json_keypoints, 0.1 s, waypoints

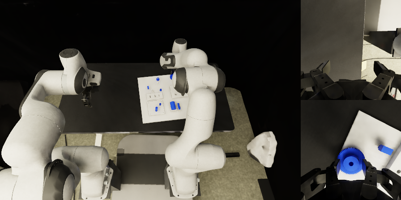R 677 -262 39, 0 0 -100, -86 -51 0, 44. L 324 250 297, -4 1 -100, -100 0 4, 85. Camera -182 -46 1140, 50 -2 -86, -3 -100 1
{"right": {"points": [677.6, -261.6, 159.3, 704.7, -245.7, 39.2, 649.6, -278.2, 39.4]}, "left": {"points": [328.4, 249.7, 416.4, 271.3, 250.4, 298.6, 376.1, 250.4, 294.5]}}

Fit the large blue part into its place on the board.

{"right": {"points": [677.4, -261.8, 158.8, 685.8, -256.9, 38.8, 668.5, -267.2, 38.9]}}
